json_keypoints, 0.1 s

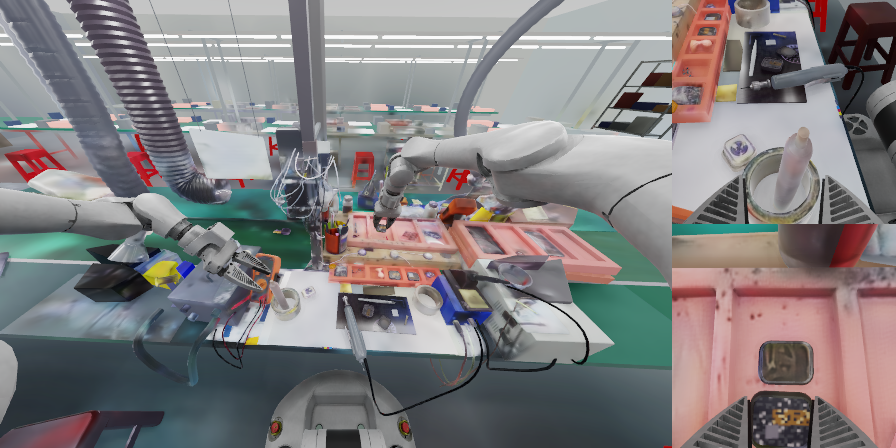R 730 -189 129, 35 -4 -94, -11 -99 0, 43. L 416 253 156, -12 -72 -68, -99 13 3, 54. Base. Camera 51 25 654, 80 -1 -61, 0 -100 1
{"right": {"points": [687.7, -184.4, 240.9, 733.1, -157.4, 128.7, 726.2, -220.1, 128.5]}, "left": {"points": [429.7, 340.1, 237.9, 379.1, 257.9, 157.4, 452.6, 248.6, 155.0]}, "base": [0.0, 0.0, 0.000]}

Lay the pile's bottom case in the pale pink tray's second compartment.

{"right": {"points": [689.2, -183.2, 231.2, 734.1, -161.1, 119.0, 728.4, -213.5, 118.8]}, "left": {"points": [429.7, 340.1, 238.0, 378.5, 258.0, 157.7, 453.0, 248.4, 155.0]}}
